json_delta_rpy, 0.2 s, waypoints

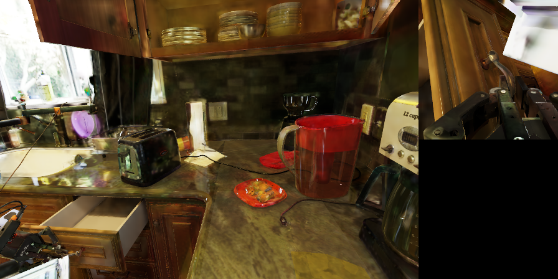R 75 332 81, 77 -19 -61, -64 -33 -70, 12. Camera 214 -393 606, 51 81 -29, 83 -55 -6

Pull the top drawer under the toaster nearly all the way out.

{"arm": {"position": {"x": -0.4, "y": -7.6, "z": 2.9}, "rotation": {"roll": -0.7, "pitch": -0.5, "yaw": -0.4}, "grip": 0.00}}
